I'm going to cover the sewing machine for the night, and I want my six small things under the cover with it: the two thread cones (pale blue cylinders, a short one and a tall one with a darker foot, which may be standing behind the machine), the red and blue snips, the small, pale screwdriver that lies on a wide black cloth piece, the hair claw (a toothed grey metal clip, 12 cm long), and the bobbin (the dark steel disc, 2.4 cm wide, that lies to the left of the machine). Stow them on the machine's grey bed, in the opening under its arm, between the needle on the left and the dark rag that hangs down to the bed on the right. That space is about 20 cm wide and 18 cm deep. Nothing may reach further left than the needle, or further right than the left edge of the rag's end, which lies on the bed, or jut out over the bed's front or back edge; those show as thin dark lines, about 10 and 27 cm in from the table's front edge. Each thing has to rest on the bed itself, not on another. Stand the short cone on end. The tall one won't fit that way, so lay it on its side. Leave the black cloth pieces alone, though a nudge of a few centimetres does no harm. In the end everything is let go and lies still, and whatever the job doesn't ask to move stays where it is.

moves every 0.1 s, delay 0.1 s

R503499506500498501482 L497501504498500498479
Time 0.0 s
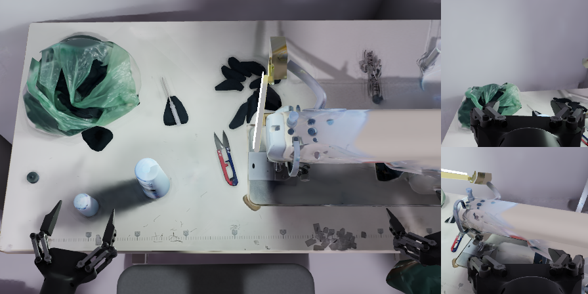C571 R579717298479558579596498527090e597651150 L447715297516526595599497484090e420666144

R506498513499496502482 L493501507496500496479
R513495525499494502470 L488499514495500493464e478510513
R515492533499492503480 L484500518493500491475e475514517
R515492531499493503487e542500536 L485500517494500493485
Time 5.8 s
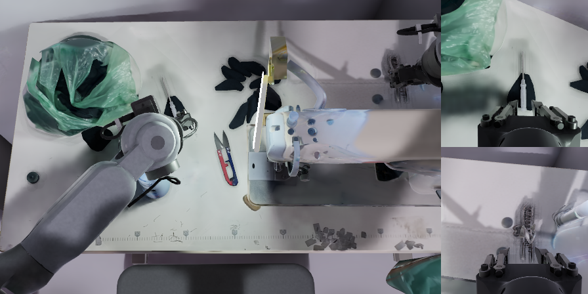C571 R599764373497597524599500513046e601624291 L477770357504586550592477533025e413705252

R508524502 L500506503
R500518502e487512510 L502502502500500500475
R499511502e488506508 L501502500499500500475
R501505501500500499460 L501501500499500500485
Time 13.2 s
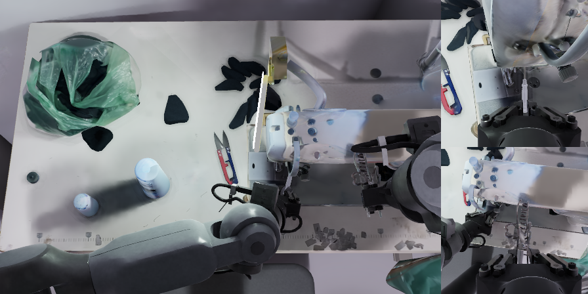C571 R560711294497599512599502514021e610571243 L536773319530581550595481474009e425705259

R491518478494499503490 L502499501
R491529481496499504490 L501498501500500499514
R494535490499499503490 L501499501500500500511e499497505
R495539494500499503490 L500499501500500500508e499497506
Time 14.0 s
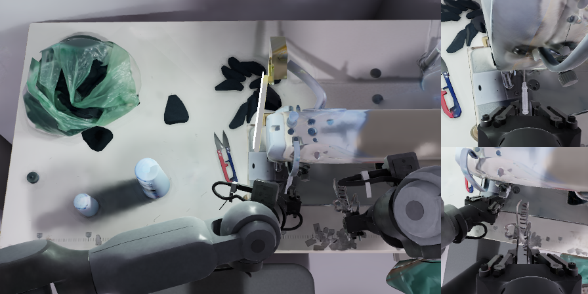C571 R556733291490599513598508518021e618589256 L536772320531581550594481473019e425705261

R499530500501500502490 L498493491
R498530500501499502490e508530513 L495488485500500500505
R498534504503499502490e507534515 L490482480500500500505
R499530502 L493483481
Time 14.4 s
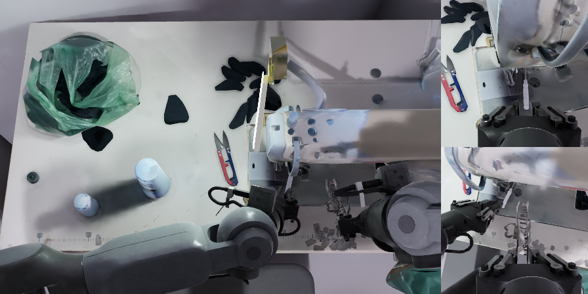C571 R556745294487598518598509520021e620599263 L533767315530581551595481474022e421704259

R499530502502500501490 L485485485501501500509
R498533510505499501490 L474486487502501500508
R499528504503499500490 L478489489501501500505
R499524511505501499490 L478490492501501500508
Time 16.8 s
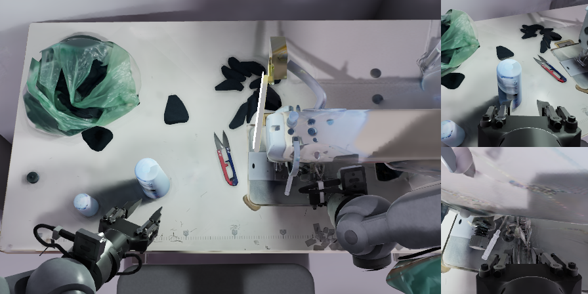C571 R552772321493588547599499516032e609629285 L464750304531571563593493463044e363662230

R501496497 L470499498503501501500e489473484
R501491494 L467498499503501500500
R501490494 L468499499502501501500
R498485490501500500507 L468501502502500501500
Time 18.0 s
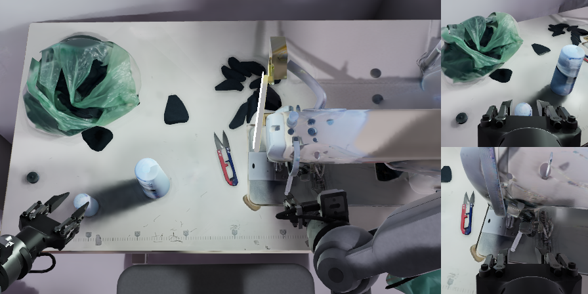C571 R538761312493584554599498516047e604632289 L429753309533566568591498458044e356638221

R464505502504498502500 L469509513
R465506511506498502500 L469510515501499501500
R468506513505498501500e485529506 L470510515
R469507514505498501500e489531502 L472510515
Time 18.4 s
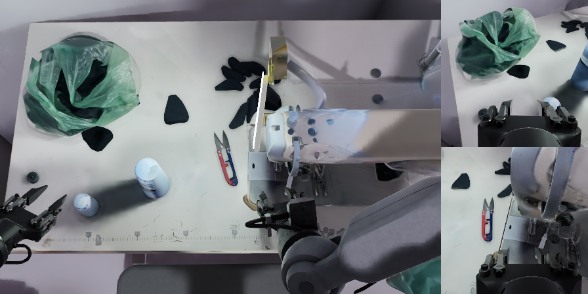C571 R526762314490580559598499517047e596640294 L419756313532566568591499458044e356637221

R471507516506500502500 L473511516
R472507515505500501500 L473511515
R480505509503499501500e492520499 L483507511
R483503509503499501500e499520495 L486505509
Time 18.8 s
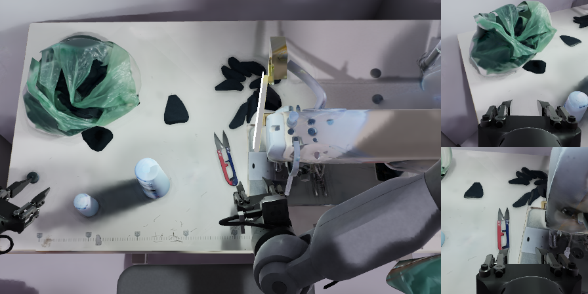C571 R514764321487575565598500519047e590651296 L409761318531566568591500458044e356640222

R489505508502501500500 L488505509
R487504508503500501500 L486505509
R487502507 L489503508
R491503505e499513496 L492502507
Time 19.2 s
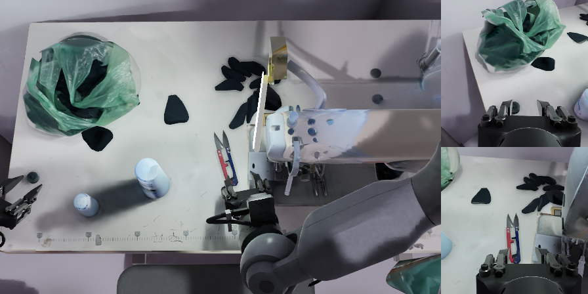C571 R510766323487573568598500519047e588656295 L404764320532566568591500458044e357641223

R492501505502500500500e502513494 L494501506
R496502504 L495501505
R495503503 L495501505
R494501504501500500500 L495501505
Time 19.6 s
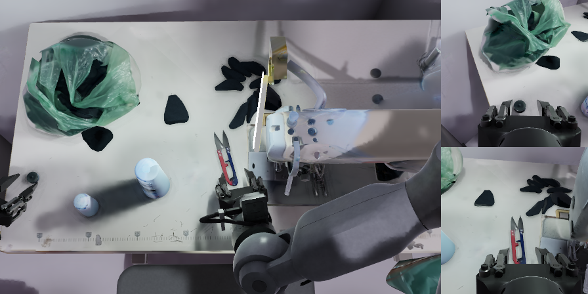C571 R508766325487571569598500519047e588660294 L402764321531566568591500458044e357642223

R493501504e499509497 L495501505
R495501502501499500500e502509495 L496500505e501505497
L498499504e500504497
R502501500
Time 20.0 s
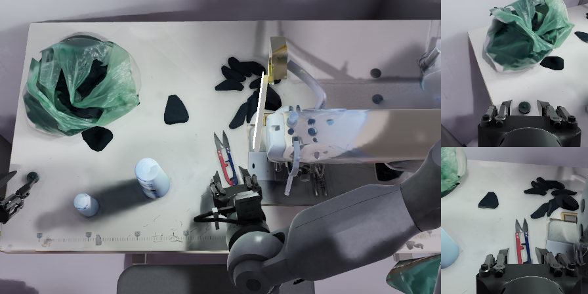C571 R505767326486571569598499520047e587662293 L401765323531565569591500459044e357643223

hold
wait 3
R500504503 L501504500
R500508505 L501507501
R499514509 L502512502
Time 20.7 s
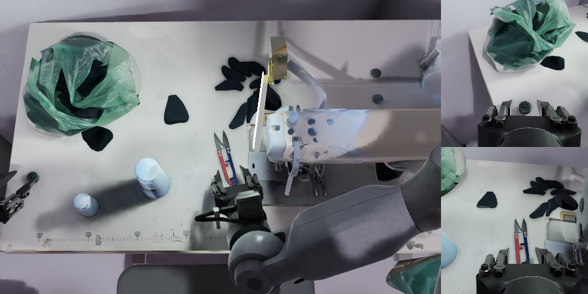C571 R506768327487570570598499519047e587662293 L401766323531566569591500459045e357645223

R498518511500501500500 L502516504
R498514509e497512496 L502516504
R497509504e500510495 L501514504
R498505501500500501460 L500508504
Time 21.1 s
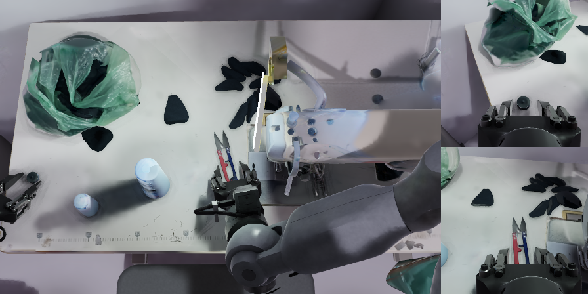C571 R505773331487570570598499519047e586666292 L402773324531566568591499459045e358650224

R501503500500500500460 L500505504
R501501500500500500464 L499501503501500500460
R500500500500500500483 L499501501501500500460
R500500500500500500482 L500501500500500500467
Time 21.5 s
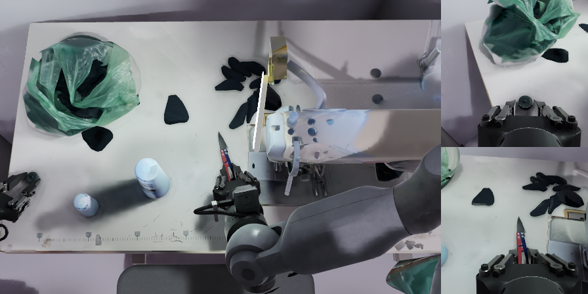C571 R505774331487570570598499519018e586667291 L402773325531565569591500459022e359652224

R500500500500500500482 L500501499500500500478
R501497494 L500501499500500500478
R502493489 L500501500500500500478
R505488477 L503495498
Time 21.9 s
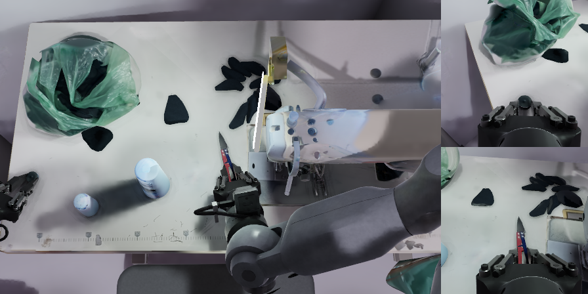C571 R505773329487570570598499518018e587666291 L402774325531565569591500459022e359652224

R508484471 L506490497
R507489475e514502490 L506490498
R512492476500501502490e519505485 L511484496
R519494473500502502490 L516477492500501500490
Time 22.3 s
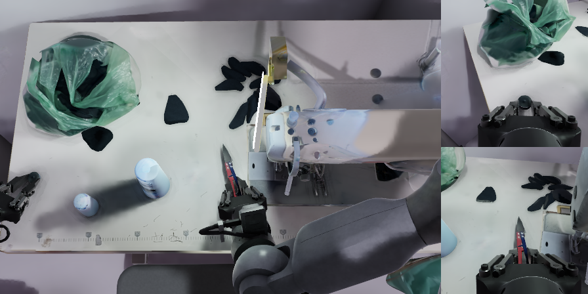C571 R509767320487569571598500518018e592666288 L404770323531565569591500459022e358649224

R520497470499502501490 L520475492
R521498471500502502490 L524478489
R523498471501502503490e529508470 L527479485500502500490
R527500469e533509464 L529479482500503499490
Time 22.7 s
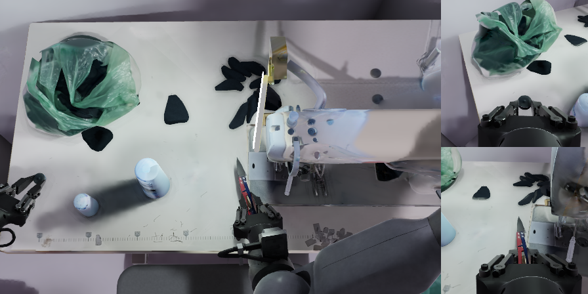C571 R516765310485567573599503517018e600667282 L412761319532565568590500457022e357643222

R531502471499503501490 L530481482500504499490
R530500475500503502490 L531483482500504500490
R530500476500503502490e529498464 L532484482499503500490
R533501483e532493461 L534488483499504499490
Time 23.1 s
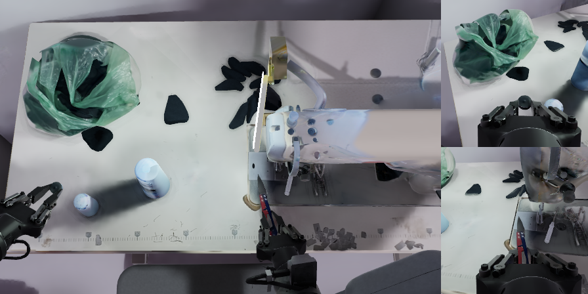C571 R526764301485566574599506514018e611667270 L424755312535566567589500454022e356639221

R539502491499504500490 L536492485500504499490
R540499497500504500490 L535495487500504500490
R537498500501503500490e524481470 L538496487499504500490
R539499502e524479469 L538497489500504500490
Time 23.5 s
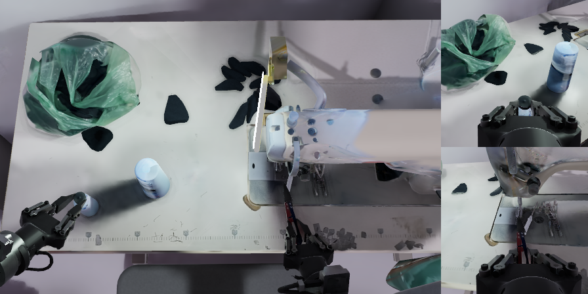C571 R538764299487566574599507511018e620663260 L435753308538566565586501449022e356640221

R541500503500503499490 L540498489500505499490
R529500502500503499490 L524499493500503499490
R526499504 L523499494500502499490e503516497
R528500505501501500490 L529500492500503500490e505522497
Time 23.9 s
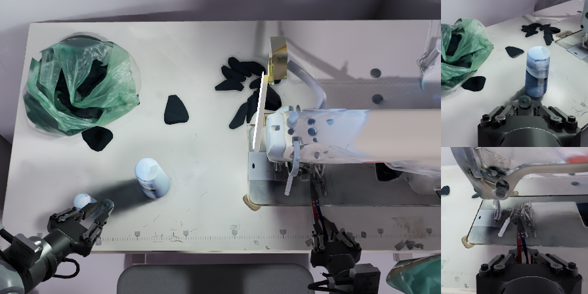C571 R550764300488566574599508509018e628655250 L448753304541567562583501445022e358647222

R540500508501503498490e513480474 L539498490499504499490
R526500505e509489480 L523497495
R524502509500501498490 L524498498501502500490
R524505513 L529501498501503501490
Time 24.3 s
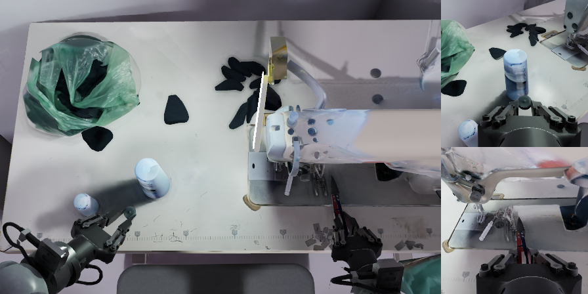C571 R560765303491566575600506507018e631650244 L459754301543568560581500442022e360655222

R533505519500500497490 L539500495500504499490
R522501514 L523499499
R517501514501499498490 L520500500
R515503514 L520502501500502500490
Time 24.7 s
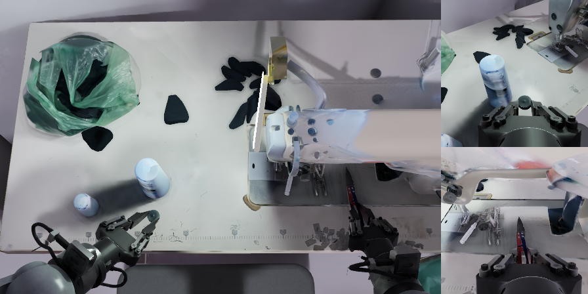C571 R569767308491566574600504508018e633646241 L470755300545568558579500439022e363664223

R519504516500499498490 L522502499
R514502514 L516501502501502500490
R511501512501500498490 L514501501
R508501508 L509500502e506511498
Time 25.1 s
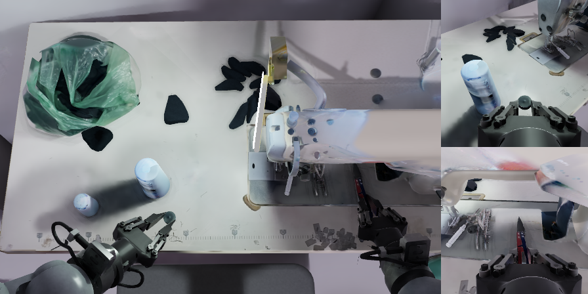C571 R574768313492567574600502510018e634645240 L477756299547568556577499436022e366670225

R506501506 L507500501e505509497
R504501506500499500490 L506501500
R505500506 L506501501500501500490
R506500506500500499490 L506501501
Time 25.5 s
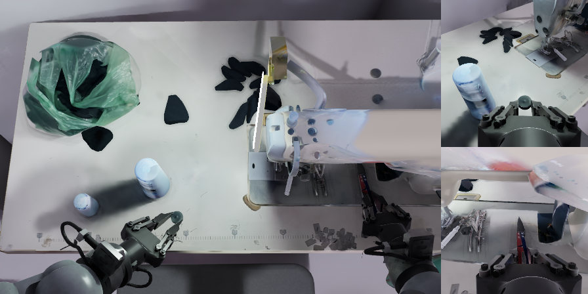C571 R577769315492567574599501510018e634644240 L481756299548568556577499436022e368674224

R505500506 L506500501
R504500506 L506500501
R502500504 L503500502
R500499502 L500499502
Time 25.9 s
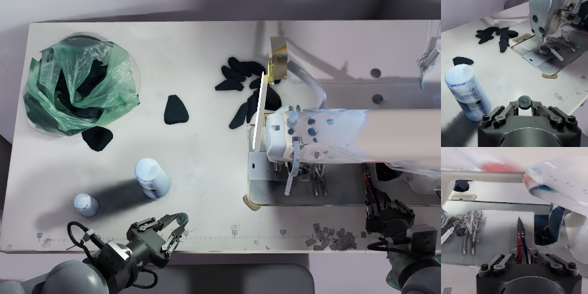C571 R579769316492567574599500510018e634644240 L483757299548568556576499435022e369676225

L499498503
L500498502
L500498502
L500498502
L500499502
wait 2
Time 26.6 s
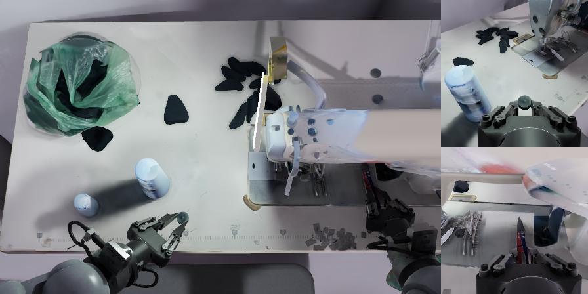C571 R578769317492567574599500510018e633644241 L483757299548568556576499435022e370677225

hold
R500503507 L508501501500501500490
R499505514 L516502501
R498506520 L527504500501502500490
R497506521 L533506500501503501490
R497506520 L533506500
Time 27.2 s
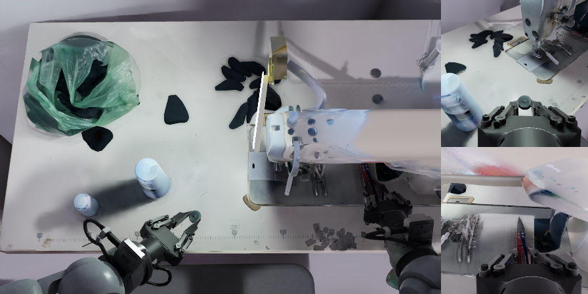C571 R578772323493567574600500510018e632646244 L493758300549567555574501433022e375684227

R498505514 L533505501500502500490
R498503508 L535506500
R499503505 L536506501500502500490
R499502503 L523505500e515511515
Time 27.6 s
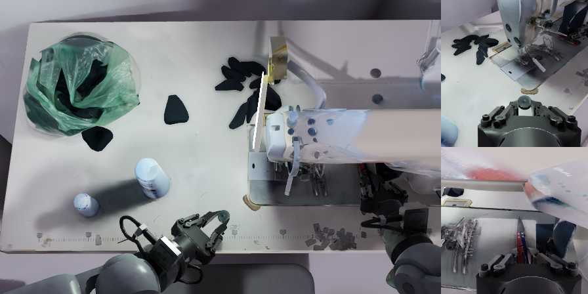C571 R577773326493567574599500510018e631648246 L505759300550567554573501432022e384692231

R500501502 L522505501501502500490e515509517
L530506501
L538507500500503500490
L522506500
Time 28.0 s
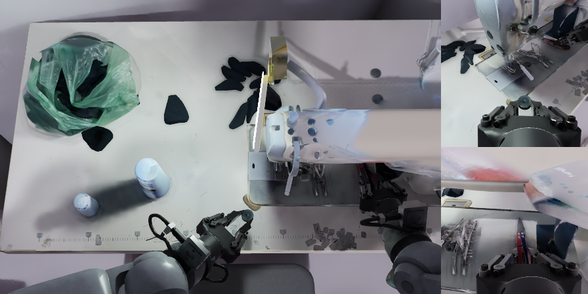C571 R577773327492567574599500510018e631648247 L519761301552567553571501429022e393699237

R500501500500499500518 L521505501500502501490
R500501500500499500518 L529506500e523508520
R501500500500500499515 L538505500501502500490e529509524
L523505501
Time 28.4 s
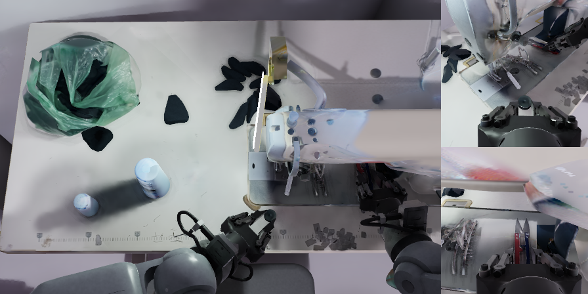C571 R578773327493567574599499510034e631648247 L530763302553567552569502428022e402703243

L522506500500502500490
L529507501500502500490
L537506500501503500490e531506520
L522506500e519500521
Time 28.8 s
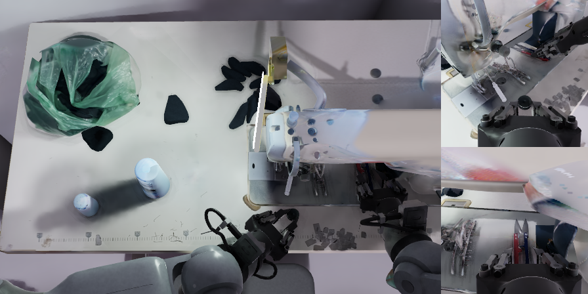C571 R578773327493567574599499511034e631648247 L539764302554566551567502426022e410705247

R500498495 L521506505
R501496491 L529507507500502501490
R503495488 L537507507
R504497492 L520506506e518496518
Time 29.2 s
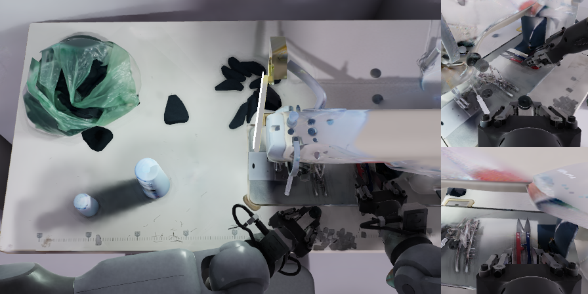C571 R577772326492567574599499511034e632647245 L551766304556566551565503424022e420706255

R504493483 L517508509500502500490e516493522
R505487474 L523508517
R506485466 L530509520501502500490
R509484466 L523511516
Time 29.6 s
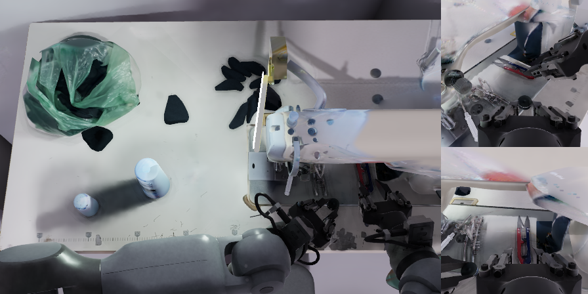C571 R578767317492566574599499512034e634643239 L562768309557565549563503422022e430705262

R510483466500500500500 L515513514
R512482465500499499500 L512513511500501500490e515494513
R510490477 L508507506e508493513
R511489478499499499500 L501506505
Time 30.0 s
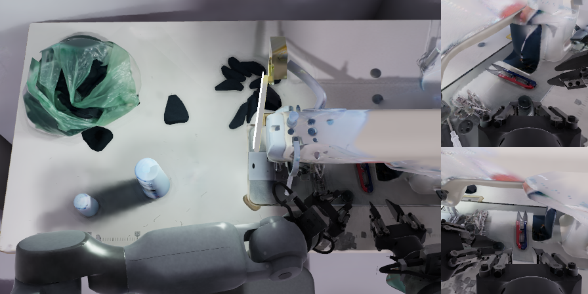C571 R581761306491566574599499513034e636635229 L567772314558565549562504422022e437704266

R511483475500497498500 L501506500
R516483471500498497500 L502505499
R515487476499499498500 L502503499
R512489481499499499500 L501502499
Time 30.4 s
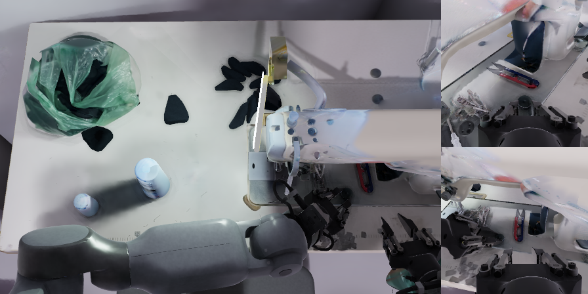C571 R584755297489566574598497518034e637628220 L567773315558565549562504422022e438703267

R509493490 L501501499500500500514e501496506
R506498495 L501501499500500500511e501495507
R502500498 L501500500500500500509
hold
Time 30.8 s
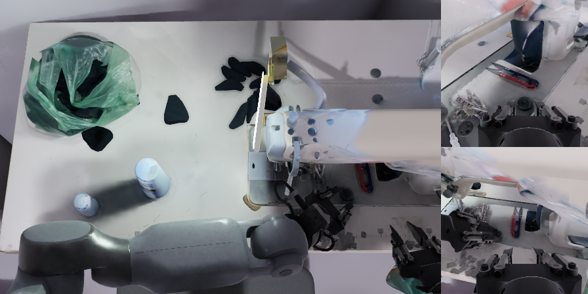C571 R586753295489566574598496518034e637624216 L567774315558565549562504422032e437702269

L496495495
L491490491
L483483487499500499513
L477479486499500499513
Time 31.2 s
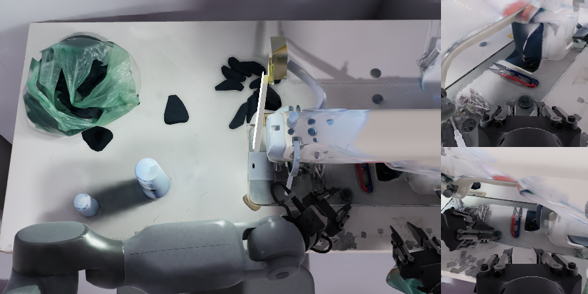C571 R586753294489566574598496518034e637624216 L565771313558565549562504422034e434702268

L478480486500500499510e474492504
L477482487500500499517e473491505
L471484489500500499515
L466486491500499499510
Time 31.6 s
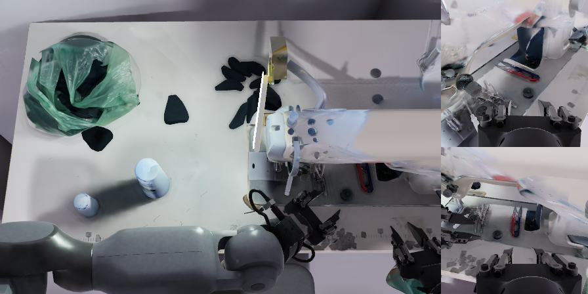C571 R586753294489567574598496518034e637624216 L553763308558565550563504422057e422699268

L481491492
L481492492500500500514
L473491491500500500514e473487501
L464491491500499500510e465484499
